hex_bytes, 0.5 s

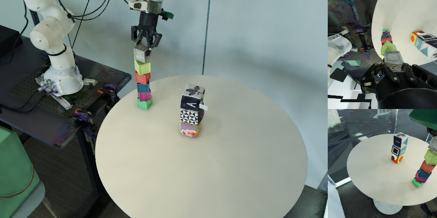R -97 794 1142, -21 92 -33, 85 0 -53, 50. Camera 1115, -1 71 71, 100 1 0

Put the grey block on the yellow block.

81C803849800800800E36
